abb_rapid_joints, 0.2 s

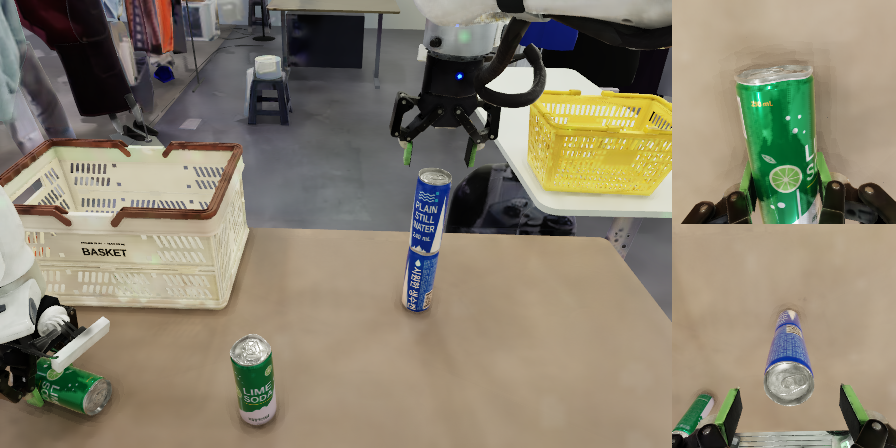R joints 26 11 0 -86 0 98 29, 557 -127 286, 0 0 -100, 0 -100 0, 87. L joints -6 -22 11 -164 7 143 105, 346 432 20, 0 0 -100, -96 28 0, 54. Camera -80 20 609, 82 1 -57, 2 -100 2
T_ROB_R: MoveAbsJ [26.3,11.3,-0.2,-85.7,0.2,97.9,29.1], vmax, fine, tool0;
T_ROB_R: g_MoveTo 87.5;
T_ROB_L: MoveAbsJ [-6.2,-22.1,10.7,-164.4,7.5,142.9,104.9], vmax, fine, tool0;
T_ROB_L: g_MoveTo 53.8;

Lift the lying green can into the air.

T_ROB_R: MoveAbsJ [26.2,11.4,-0.1,-85.6,0.1,97.8,29.1], vmax, fine, tool0;
T_ROB_R: g_MoveTo 87.6;
T_ROB_L: MoveAbsJ [-6.1,-22.4,10.8,-164.3,7.6,142.4,104.9], vmax, fine, tool0;
T_ROB_L: g_MoveTo 14.1;
